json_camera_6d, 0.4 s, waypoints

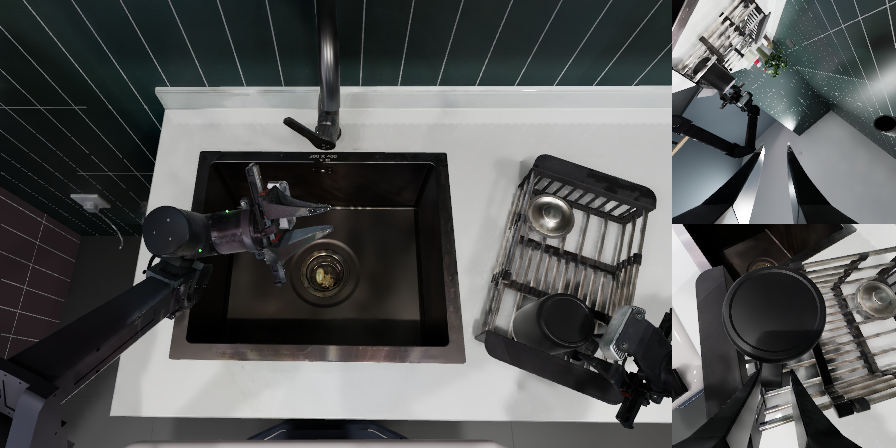R 385 187 643, -47 -6 88, 60 -75 27, 33. L -19 -6 573, 98 -14 -14, -18 -91 -37, 28. Camera 758, -1 -37 -93
{"right": {"position": [0.385, 0.187, 0.643], "rotation": [-0.644, -0.659, -0.389, 0.605, -0.750, 0.268], "gripper": 0.033}, "left": {"position": [-0.019, -0.006, 0.573], "rotation": [0.076, -0.390, 0.918, -0.179, -0.911, -0.372], "gripper": 0.028}}

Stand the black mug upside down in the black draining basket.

{"right": {"position": [0.386, 0.192, 0.644], "rotation": [-0.651, -0.666, -0.364, 0.604, -0.745, 0.285], "gripper": 0.033}, "left": {"position": [-0.019, -0.006, 0.573], "rotation": [0.075, -0.389, 0.918, -0.180, -0.911, -0.371], "gripper": 0.028}}
